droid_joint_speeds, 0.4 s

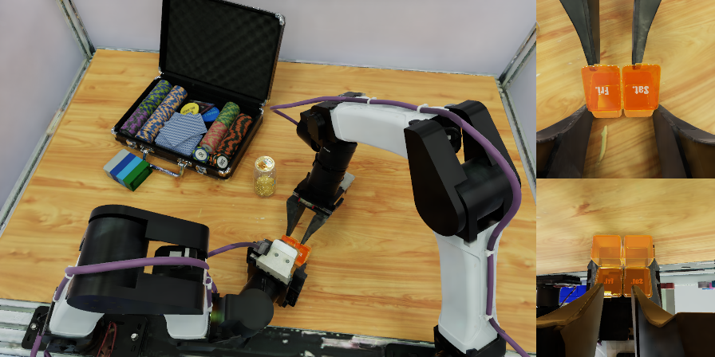R joints 34 122 86 -70 -26 57, 208 -47 54, -45 22 -87, -45 -89 0, 25. L joints -84 121 26 77 -55 -14, 170 -33 17, 87 -45 -18, -46 -89 0, 56. Camera -110 -17 719, 55 5 -84, 10 -99 0

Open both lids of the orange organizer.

[0.09, -0.11, -0.13, 0.08, 0.02, 0.10, 0.73, 0.00, 0.00, 0.00, 0.00, 0.00, 0.00, 0.43]
